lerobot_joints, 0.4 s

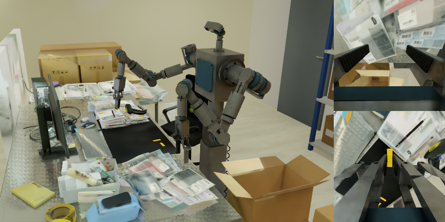R joints 162 -79 -102 -63 12 127 46, 565 -362 172, 13 -11 -99, -70 -71 -1, 14. L joints -122 -78 109 -116 -33 141 -36, 405 409 133, -2 0 -100, -1 -100 0, 93. Camera 953 1672 886, -33 -88 -34, -94 35 0
{"right_j1.pos": 162.5, "right_j2.pos": -78.8, "right_j3.pos": -101.8, "right_j4.pos": -63.4, "right_j5.pos": 11.5, "right_j6.pos": 126.9, "right_j7.pos": 46.2, "right_grip.pos": 14, "left_j1.pos": -121.8, "left_j2.pos": -78.0, "left_j3.pos": 109.0, "left_j4.pos": -116.5, "left_j5.pos": -32.8, "left_j6.pos": 140.9, "left_j7.pos": -36.2, "left_grip.pos": 99}

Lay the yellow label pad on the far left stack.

{"right_j1.pos": 160.4, "right_j2.pos": -77.2, "right_j3.pos": -85.1, "right_j4.pos": -46.2, "right_j5.pos": -5.5, "right_j6.pos": 108.6, "right_j7.pos": 28.6, "right_grip.pos": 10, "left_j1.pos": -122.1, "left_j2.pos": -77.8, "left_j3.pos": 108.8, "left_j4.pos": -116.1, "left_j5.pos": -32.9, "left_j6.pos": 140.8, "left_j7.pos": -35.9, "left_grip.pos": 99}
